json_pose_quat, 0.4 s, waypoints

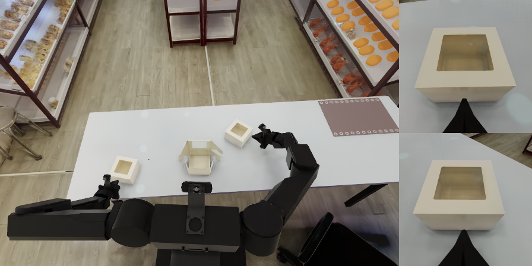R 592 -292 81, 47 71 -53, 83 -55 0, 0. L 290 440 75, 84 -13 -53, -15 -99 0, 0. Camera -176 -31 1240, 56 4 -83, 4 -100 -2
{"right": {"position": [0.592, -0.292, 0.081], "rotation": [0.227, -0.770, -0.415, -0.428], "gripper": 0.000}, "left": {"position": [0.290, 0.440, 0.075], "rotation": [0.036, 0.871, -0.065, 0.486], "gripper": 0.000}}

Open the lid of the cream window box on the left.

{"right": {"position": [0.593, -0.282, 0.074], "rotation": [0.221, -0.780, -0.410, -0.419]}, "left": {"position": [0.294, 0.440, 0.068], "rotation": [0.039, 0.875, -0.069, 0.477]}}
